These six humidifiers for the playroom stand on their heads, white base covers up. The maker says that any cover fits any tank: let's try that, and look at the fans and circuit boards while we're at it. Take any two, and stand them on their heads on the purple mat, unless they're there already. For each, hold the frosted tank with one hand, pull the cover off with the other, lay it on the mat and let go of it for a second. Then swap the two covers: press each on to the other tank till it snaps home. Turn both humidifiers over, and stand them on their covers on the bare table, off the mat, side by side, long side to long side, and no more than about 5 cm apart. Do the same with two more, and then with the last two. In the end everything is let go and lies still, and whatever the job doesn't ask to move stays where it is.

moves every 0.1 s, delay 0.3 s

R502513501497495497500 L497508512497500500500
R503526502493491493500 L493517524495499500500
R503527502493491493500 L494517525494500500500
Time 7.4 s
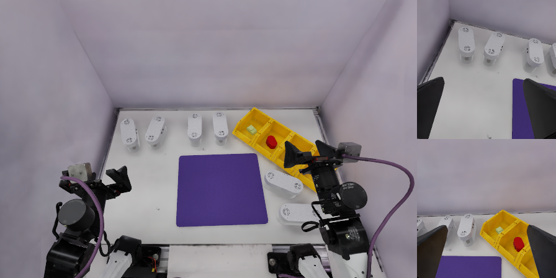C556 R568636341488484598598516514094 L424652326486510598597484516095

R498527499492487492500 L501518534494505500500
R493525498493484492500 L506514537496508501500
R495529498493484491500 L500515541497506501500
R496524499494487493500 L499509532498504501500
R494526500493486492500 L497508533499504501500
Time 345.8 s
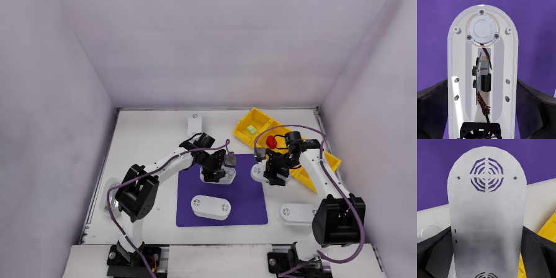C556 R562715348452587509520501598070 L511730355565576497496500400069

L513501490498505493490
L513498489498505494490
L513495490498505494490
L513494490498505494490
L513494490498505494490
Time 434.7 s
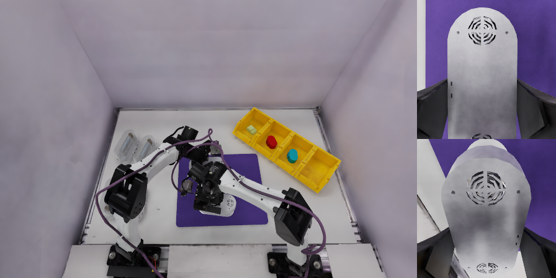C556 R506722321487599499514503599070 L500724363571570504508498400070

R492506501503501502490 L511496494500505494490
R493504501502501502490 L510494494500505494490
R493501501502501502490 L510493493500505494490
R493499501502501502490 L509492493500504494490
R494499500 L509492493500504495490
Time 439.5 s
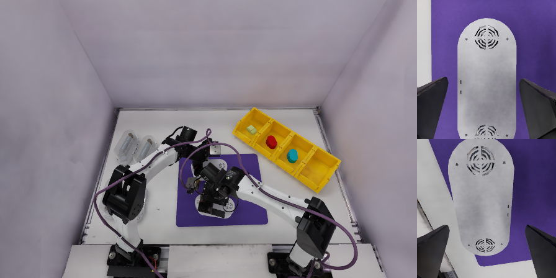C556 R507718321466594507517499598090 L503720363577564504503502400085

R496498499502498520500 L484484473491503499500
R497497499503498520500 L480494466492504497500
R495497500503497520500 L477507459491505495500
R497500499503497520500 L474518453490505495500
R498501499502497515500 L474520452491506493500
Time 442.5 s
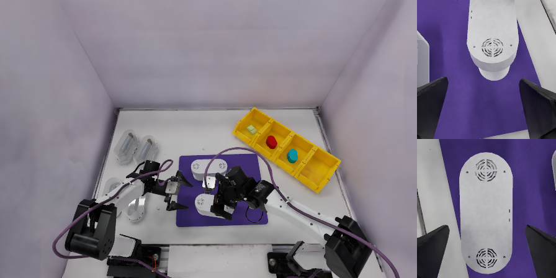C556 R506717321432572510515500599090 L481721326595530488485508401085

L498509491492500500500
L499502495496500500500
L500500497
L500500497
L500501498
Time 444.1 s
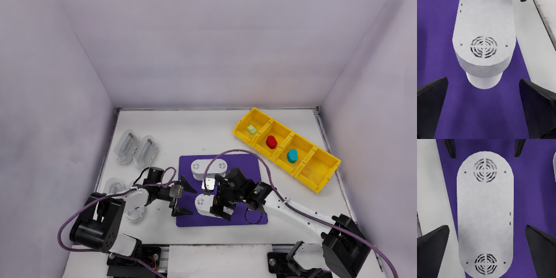C556 R506722321432573511515500599090 L487729323597521487487499401085

R493511503 L520500505505499493500
R495508501 L520499508507498494500
R496507500 L520497511508496494500
R497507499 L521498512509495494500
R498507499498500500492 L520508507505495497500
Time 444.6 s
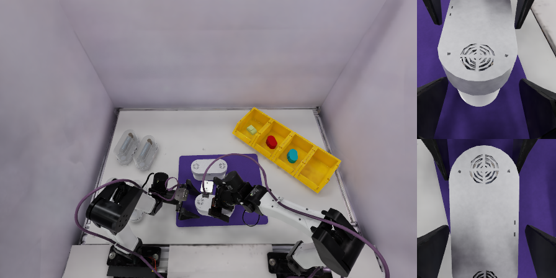C556 R505727321432572511515499599090 L492733321598514485485495401085

R498506499498500500492 L519516504502496499500
R498505498498500499460 L514511506502496499500
R499503498498500500460 L509505510504495499500
R499501499499500500460 L506498511504496499500
R500501502500500500460 L505497511504496499500
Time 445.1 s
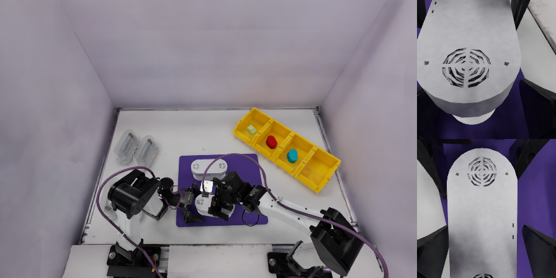C556 R504727321431572511515499599078 L498739318598512482483495402086

R500500502500500500460 L504496511504496499500
R500500502500500500460 L504495510504496499500
L504495511504496499460
L504495510504496499460
L504495508503497499460
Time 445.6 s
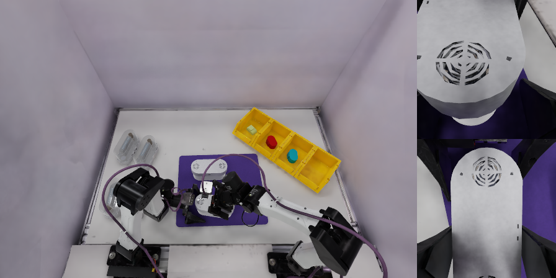C556 R504727321431572510515500599070 L498740318598512483483494402086

R500500503 L503496504502499499460
R500500503 L503496504502499499460
R500500502 L503496504502499499460
L503496503
R500500502 L503496503
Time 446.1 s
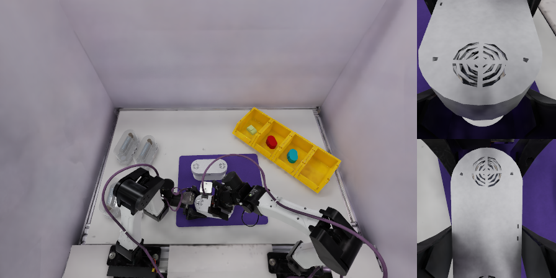C556 R503727320431572509514501599070 L498740320598512485486496401061

L503496503
L503496503
R500498502 L501501503499498501490
R500496502 L499505503497496502490
R500492502500501501490 L498509503495495504490
R500488501 L496512502494495505490
R500484501 L496513502493494505490
R500480501500501502490 L495515502493494506490
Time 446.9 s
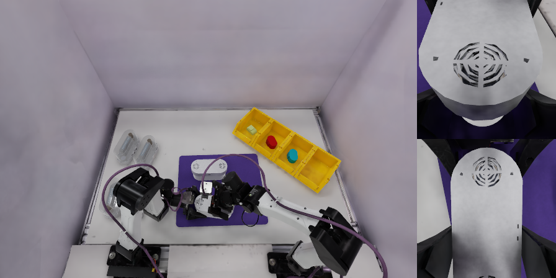C556 R503727320431572509513501599070 L498740320598512486486495401061

R499476501500501503490 L495515502493494506490
R499474502501501504490 L494515502494494506490
R499471503501501505490 L494515503494494506490
R498469503502501505490 L494514503495495505490
R498466504502501506490 L494513503495495505490
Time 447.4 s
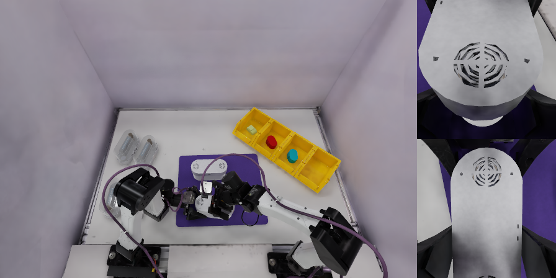C556 R504727320432573508513501599070 L499740320598512485486494401061

R497463504503501507490 L494512504496495504490
R497463504503501507490 L494512503496496504490
R497464504503501508490 L494512503496496504490
R497469503503501507490 L494512503496496504490
R497476502502501506490 L494512503496496504490
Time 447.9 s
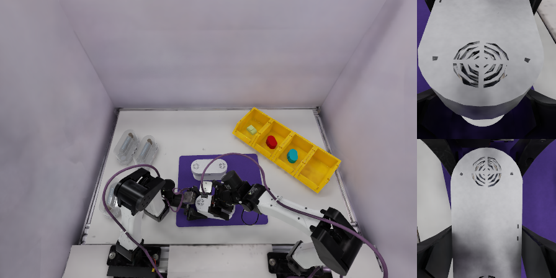C556 R504726320433574508514502599070 L499740319598512485486493401061

R496480501501500505490 L494512503496496504490
R496480501501500505490 L494511503497496504490
R497482501501500505490 L495511502496496504490
R498487500500500504490 L495510503497496504490
R499494498 L495510503497496504490
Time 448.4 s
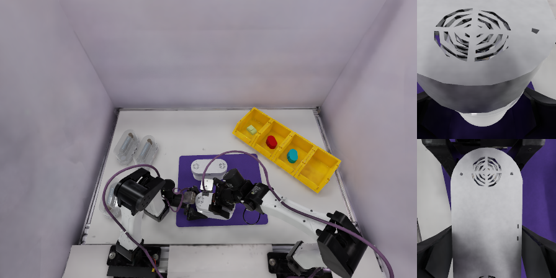C556 R504721321431571510515500599070 L499740319598512485486493401061

R499500497 L495510503497496504490
R499503497 L495510503496496504490
R500503498 L495510503496496504490
R500503499 L495510503496496504490
R500503500 L495510503496496504490
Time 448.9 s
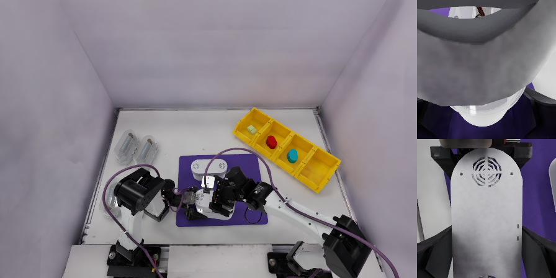C556 R503717321428568511515500599070 L499740319598512485486494401061

R500503500 L495510503496496504490
R500503500 L495510503496496504490
R500503500 L495510503496496504490
R500503500 L495510503496496504490
R500503500 L495510503496496504490
R500502500 L495510503496496504490
R500502500 L495510503496496504490
L495510503496496504490
L495510503496496504490
L495510503496496504490
L495510503496496504490
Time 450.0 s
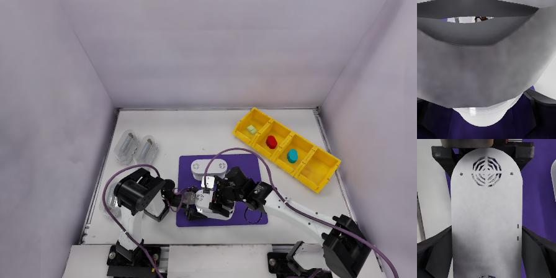C556 R503717321428568510515501599070 L499740319598512485486494401061

L495510503496496504490
R511495498 L495510503496496504490
R523489496 L495510503496496504490
R531483507500501500490 L495510503496496504490
R535477517501501500490 L495510503496496504490
R530479520 L495510503496496504490
R520481526500499499490 L495510503496496504490
R513484530 L495510503496496504490
R510489533499498498490 L495510503496496504490
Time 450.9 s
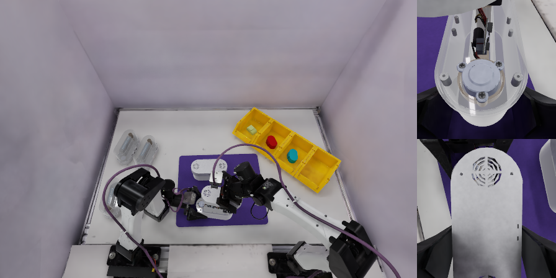C556 R512713325429569513519501598070 L499740319598512485486494401061

R511492535 L495510503496496504490
R512490535499499499490 L495510503496496504490
R512488534 L495510503496496504490
R514487535499499500490 L495510503496496504490
R516487533498499499490 L495510503496496504490
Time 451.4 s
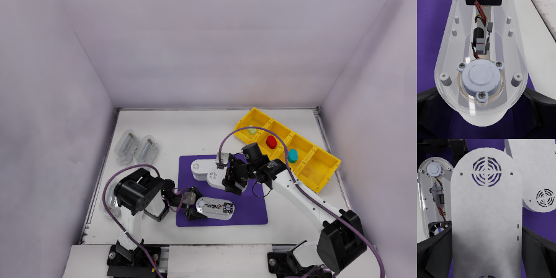C556 R517707342430570516522500598070 L499740319598512485486494401061

R516487531 L495510503496496504490
R519486529498499499490 L495510503496496504490
R523487527 L495510503496496504490
R524487525497499499490 L495510503496496504490
R526495525497500499490 L495510503496496504490
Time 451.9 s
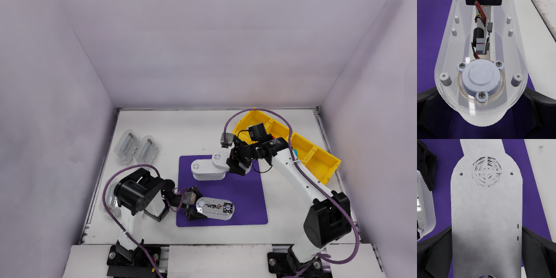C556 R521702358431570518525499597070 L499740319598512485486494401061

R527503524496500499490 L495510503496496504490
R526509519496499499490 L495510503496496504490
R520522513496499500490 L495510503496496504490
R514532507497499500490 L495510503496496504490
R508537503 L495510503496496504490
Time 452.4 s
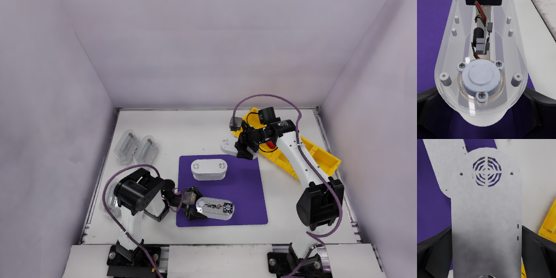C556 R530699373433571521528499596070 L499740319598512485486494401061

R504545501498499501490 L495510503496496504490
R502550502499500501490 L495510503496496504490
R502551501 L495510503496496504490
R501549503501502501490 L495510503496496504490
R500548504 L495510503496496504490
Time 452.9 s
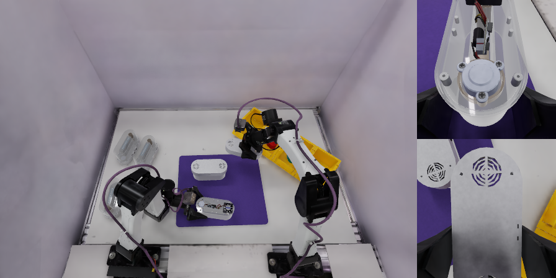C556 R536713376434573519529502596070 L499740319598512485486494401061

R501541504502502501490 L495510503496496504490
R501537504501503500490 L498500503500498501490
R501534503 L501490504504501497490
R501528501 L501491504504501497490
R502526499 L501492503504501498490
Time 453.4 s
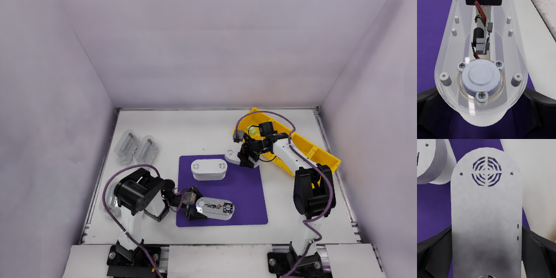C556 R536729376434573519530502595070 L499740319598512485486494401061

R502522498 L501492504504500498527
R502519497 L501492504504500498527
R502518496 L501492504503500498526
R502517494 L502491503504501498500
R502515494 L495487505504500500500
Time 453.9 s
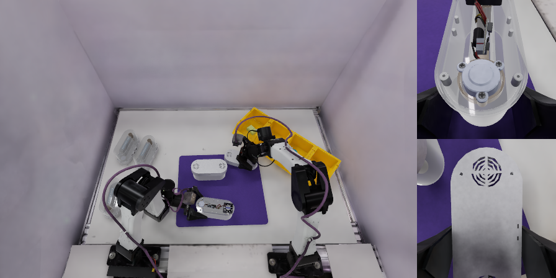C556 R535736378434572522531500595070 L499740319598513485486494401072

R503514493 L489482505505501502500
R503512493497501499490 L484480504505502503500
R503511492497501499490 L481484499503503505500
R503511492497501499514 L481491494499505506500
R503511492497501499513 L482492493498506507500
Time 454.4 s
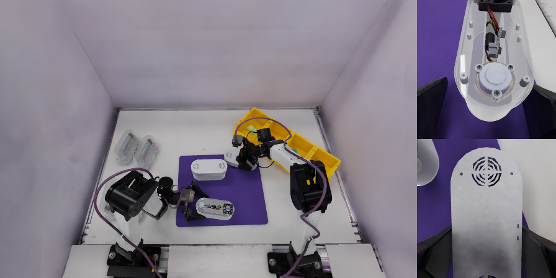C556 R535739378434572523531499595070 L497736322598514489489497401086

R503511492497501499513 L482490492497507506500
R503509492497501499500 L482488490497507505500
R502498495 L480486489497507505500
R501487498 L480484488497507505500
R501467498 L484467491497505502500
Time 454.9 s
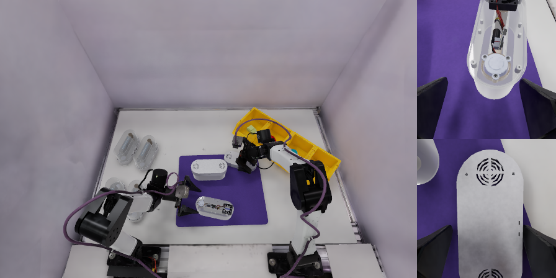C556 R535740377434572522531500595082 L489731325597524493492501400086

R501449498 L489452493497503499500
R496435498500497500508 L488455501497502498500
R492426498502494500508 L486463510497501497500
R490428496503492501506 L484477514495501497500
R480439487501489501500 L487488519494501496500
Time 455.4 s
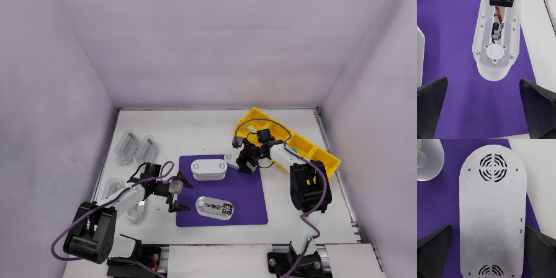C556 R536738376435574519532503595083 L482721327595532492492501400086

R470450479500488501500 L491491524495501495500
R462455476500487501500 L494491528497501494500
R455462475501486502500 L498490534499501493500
R454467477502487502500 L502490537499500493500
R456472479502488503500 L506490538499500492500
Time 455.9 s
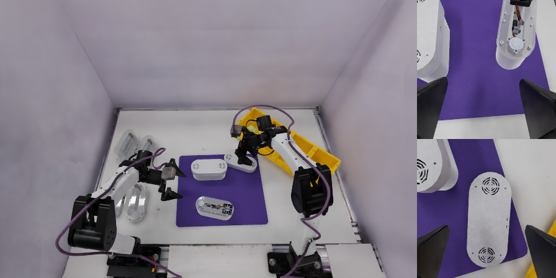C556 R530719376435574515525502597090 L474715338594535496496499400086

R455478480501489503500 L508496538499499492500
R458481482501490503500 L508502535499498492500
R461485485501491502500 L508505532498498492500
R467490487500493502500 L508504529499498492500
R475497490499494501500 L508503524500499492500
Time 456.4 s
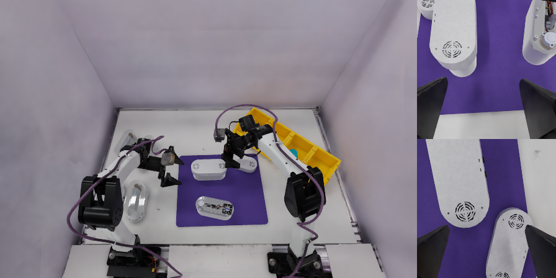C556 R515714369433573507512501599090 L472716351594535498498499400086

R482501493499495501500 L508503517501499492500
R485501496500496502500 L508504512501500492500
R486499497501496502500 L508504509501500492500
R486497497501496502500 L507507505499500493500
R486498497501496502500 L507509502498501493500
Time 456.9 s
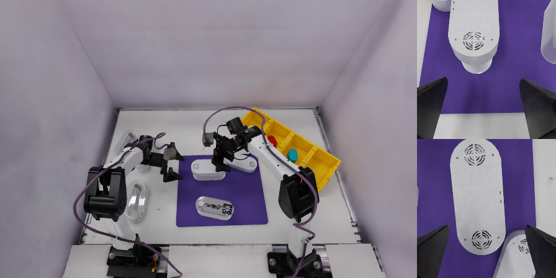C556 R506715365432574501504502600090 L473721359594535501502499400086

R486500497501496502500 L507510501497501493500
R486500498502496503500 L507510500497501493500
R487497498502496503500 L507508499497501493500
R490496498502496503500 L506504498497501493500
R492497497500497502500 L506502498497502493500
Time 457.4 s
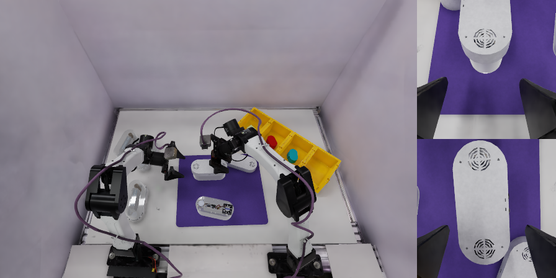C556 R503717364432574499502503600090 L473723361594534503503501400086

R493497497500497502500 L506501497497502493500
R493497497500497502500 L507501496497502493500
R493496497500497502500 L507500496497502493500
R493495497501497502500 L506499496497502494500
R494495498501498502500 L505499496498502495500
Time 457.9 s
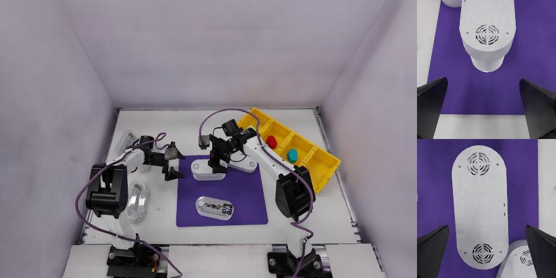C556 R502717364432573500501502600090 L473725362594534504504500400086

R496495500 L504498497499501496500
R499495501 L503497498
R500496502 L502498499
R500496502 L501498500
R500497502
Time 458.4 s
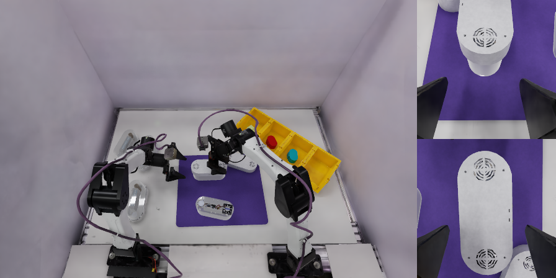C556 R501717363431572498499502600090 L474725361596529502503498400086

R500497502
R501497502
R501498502
R501498501
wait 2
R497504499500499500500 L509499508503499497500
R494510497500498500500 L517499516506498493500
R493518497 L523501515506498492500
R493527497 L526500511506499491500
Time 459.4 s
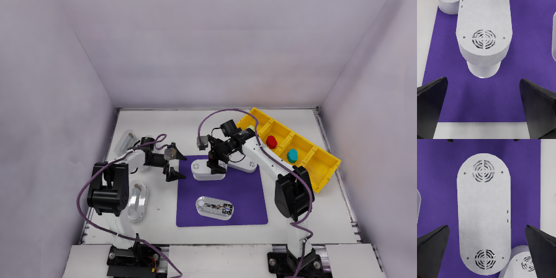C556 R500717363431572498499502600090 L474725361596528502503498400086

R494534495 L526499509506499491500
R497540493496499498500 L523501507505499491500
R498537494496500498500 L522506505503500492500
R499533494496500498500 L520511502501500493500
R499525494497500498500 L520512502501500495500
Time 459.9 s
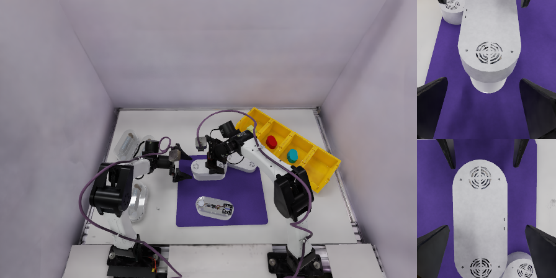C556 R498719364429571500497498600090 L481728363598521506506500400086

R500521494497500498500 L519511502502500496500
R501519493496500497500 L519510505503499496500
R502518492496500497500 L518512506503498497500
R502518492495500497492 L517519503500498498500
R502517492495500497492 L517522501499499500500
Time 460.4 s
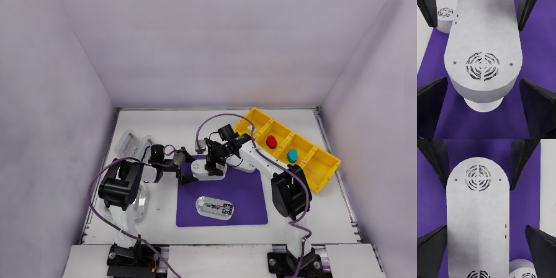C556 R497723365429570500497497600090 L488732362599513504504499400086

R503517493496500497460 L511518503
R503516495497501497460 L506513506501496501500
R503515497498501497460 L501507510502495501500
R503515498498501497460 L499506510502495501500
R503515498498501497460 L498507509501495501500
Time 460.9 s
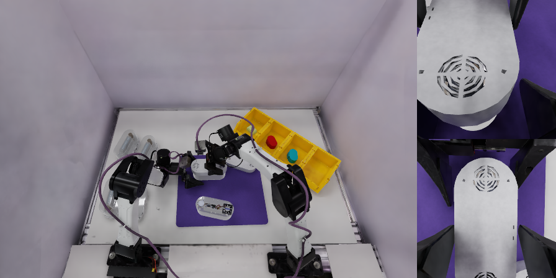C556 R497724363429570498496499600072 L494737359599511500500496400086

R503514498498501497460 L498507509501495501500
R503514498498501497490 L499507508501496502460
R503514498498501497490 L499507507500496502460
R503513499499501497490 L499507505500497502460
R504512501499502497490 L499507501499499501460
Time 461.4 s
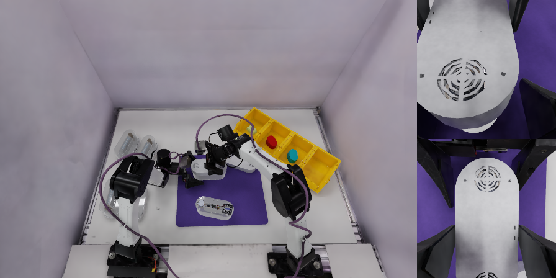C556 R497724363429570497496500600071 L494737360599510501501498400082

R504512501499502497490 L499507501499499501460
R504512501499502497490 L499507501499499501460
R504512501499502497490 L499507501
R504512501499502497490 L500507501
R504513501499502497490 L500507501
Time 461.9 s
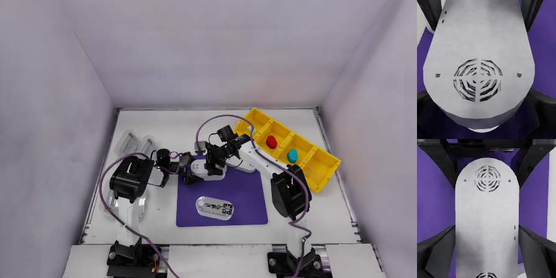C556 R496724362428570496495500600070 L494737361599511503504498400065

R504513501499502497490 L500506501
R504511501499502497490 L497512501496497502490
R504508501499502497490 L495518501493495504490
R504504501499502498490 L494523500491494505490
R504501501499502498490 L493527499490493506490
R504496501 L492528499489493506490
R504492501499502499490 L492530499488492506490
R504488501 L492530498488493506490
R504485501500502500490 L492530498488493506490
R503482501 L492530498488492506490
R503480500 L492528499488493506490
R503477500500502501490 L493527499489493506490
R503474500 L494525499489493506490
R503473500 L494525499489493506490
R502473500 L494525499489493506490
